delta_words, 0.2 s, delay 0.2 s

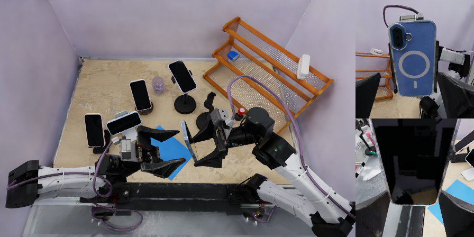R 58 626 226, -98 8 -16, -15 20 97, 76. L 4 593 231, 76 -61 22, 17 -15 -97, 89. Camera 957, 1 88 48, 100 -1 0

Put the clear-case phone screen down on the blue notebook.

R left 2 up 12 away 3 tipaway 2 cw 1 tipleft 2 close 13 L right 1 down 2 near 3 cw 1
